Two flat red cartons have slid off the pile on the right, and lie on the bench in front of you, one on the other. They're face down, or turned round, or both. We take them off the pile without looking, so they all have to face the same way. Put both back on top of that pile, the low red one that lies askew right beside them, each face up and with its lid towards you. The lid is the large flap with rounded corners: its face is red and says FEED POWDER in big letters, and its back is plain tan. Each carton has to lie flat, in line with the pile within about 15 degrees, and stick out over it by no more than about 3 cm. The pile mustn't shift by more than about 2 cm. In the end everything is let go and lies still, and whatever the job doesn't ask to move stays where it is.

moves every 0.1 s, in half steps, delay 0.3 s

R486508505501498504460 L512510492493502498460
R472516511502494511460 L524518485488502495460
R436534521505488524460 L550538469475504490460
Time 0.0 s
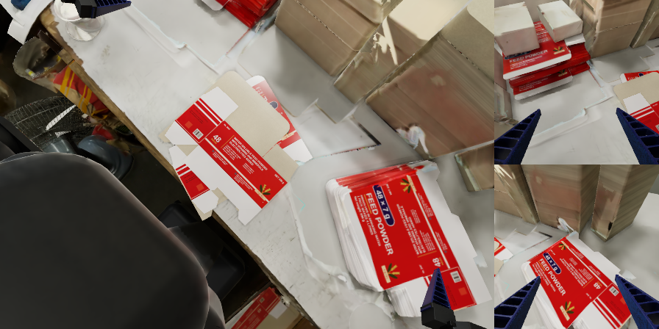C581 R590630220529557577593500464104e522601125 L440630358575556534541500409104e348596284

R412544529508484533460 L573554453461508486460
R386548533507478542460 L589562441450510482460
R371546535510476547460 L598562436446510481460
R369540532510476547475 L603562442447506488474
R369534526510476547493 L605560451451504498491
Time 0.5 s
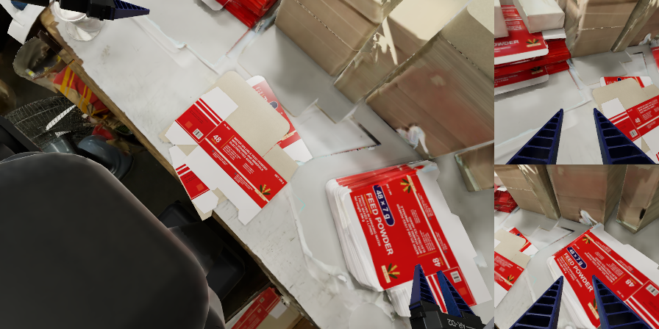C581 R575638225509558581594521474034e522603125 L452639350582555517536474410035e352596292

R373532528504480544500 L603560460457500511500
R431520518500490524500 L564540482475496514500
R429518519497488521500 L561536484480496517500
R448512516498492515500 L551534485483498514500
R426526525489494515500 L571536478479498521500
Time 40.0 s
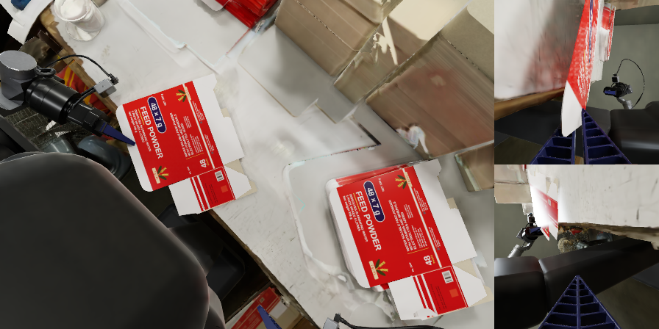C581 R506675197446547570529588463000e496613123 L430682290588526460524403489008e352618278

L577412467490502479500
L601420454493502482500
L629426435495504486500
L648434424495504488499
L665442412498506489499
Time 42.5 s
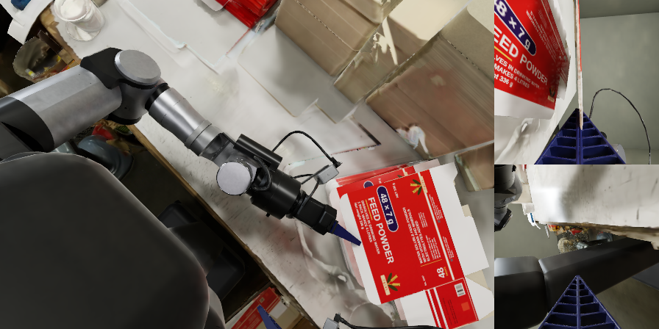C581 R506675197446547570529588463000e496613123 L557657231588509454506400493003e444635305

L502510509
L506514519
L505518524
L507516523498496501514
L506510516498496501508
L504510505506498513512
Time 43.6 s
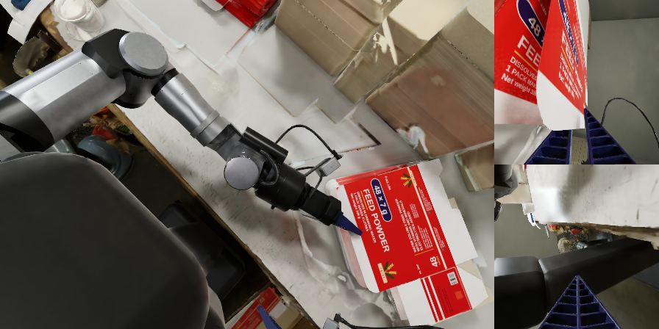C581 R506675197446547570529588463000e496613123 L560664236586524456521403489020e452622309

L466512516510502515500
L456500517
L450490525499500496500
L449474521494500490500
L455462515490500485500
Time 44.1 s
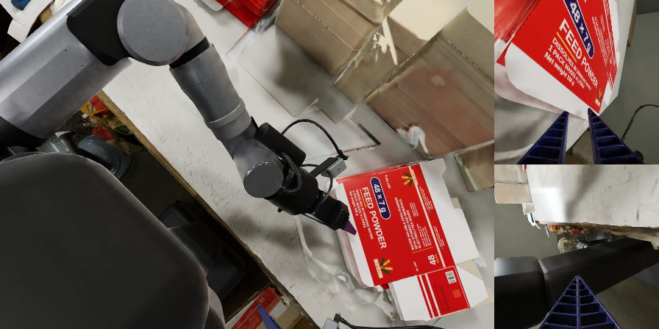C581 R506675197446547570529588463000e496613123 L555669238576551461544414473028e466592307

L464454510488500484500
L480472504492500491500
L493492498e481520511
L497496497e490514506
hold
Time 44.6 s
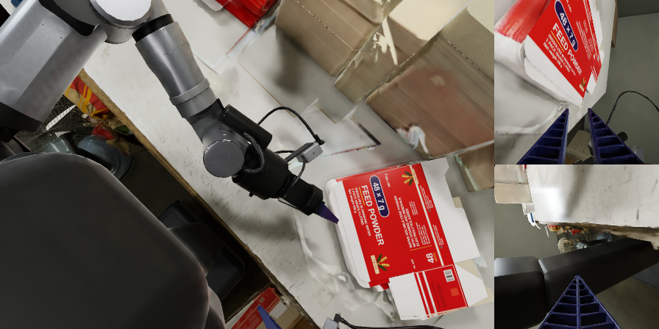C581 R506675197446547570529588463000e496613123 L545661243582540458534409478028e454595318

hold
hold
hold
hold
hold
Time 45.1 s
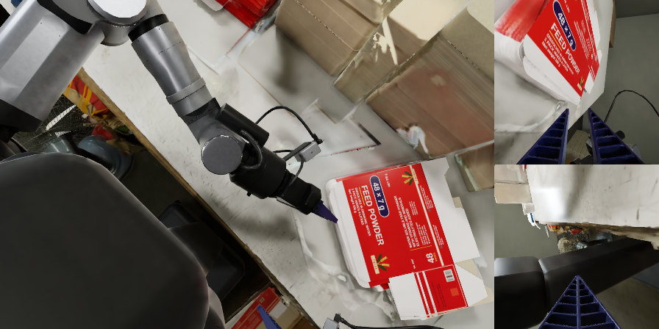C581 R506675197446547570529588463000e496613123 L545660243582539458533408479028e452597319

hold
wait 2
R500500500500500500540 L493490504499500498540
R500500500500500500540 L485480508497500497540
R500500500500500500540 L469458516498500494533
R500500500500500500540 L456440523496500493515
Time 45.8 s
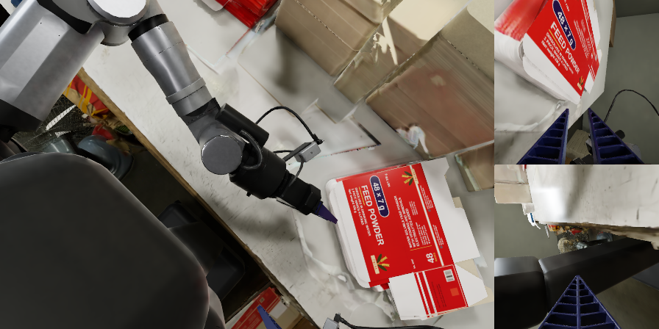C581 R506675197446547570529588463006e496613123 L544660243582539458533408479035e451597320

R500500500500500500530 L455438521495500491505e434486534
R500500500500500500515 L458442516495502491500e436492527
L471466509
L488482505
L496494501
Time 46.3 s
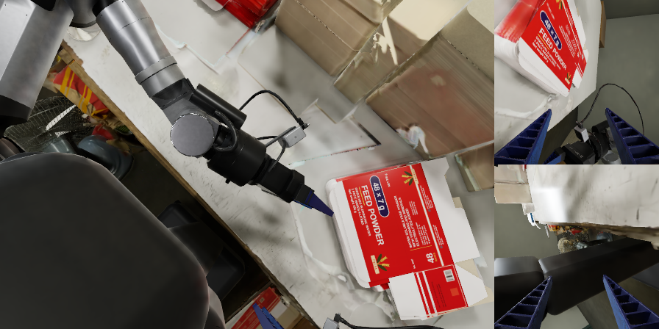C581 R506675197446547570529588463073e496613123 L535647249584533457528406482074e440594326

hold
hold
hold
hold
hold
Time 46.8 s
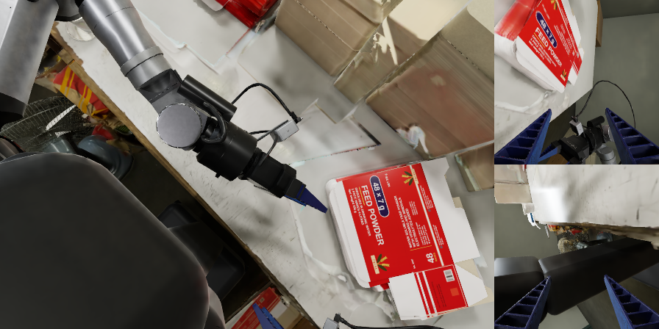C581 R506675197446547570529588463074e496613123 L532644250584531456526405483074e435592328

hold
hold
hold
hold
hold
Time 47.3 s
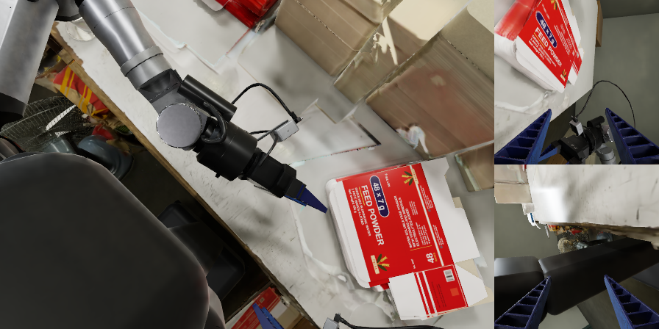C581 R506675197446547570529588463074e496613123 L533644250584531456526405483074e435592328

hold
hold
hold
hold
hold
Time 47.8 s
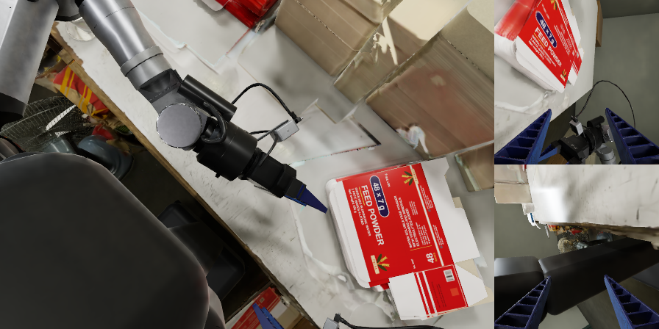C581 R506675197446547570529588463074e496613123 L533644250584531456526405483074e435592328

done
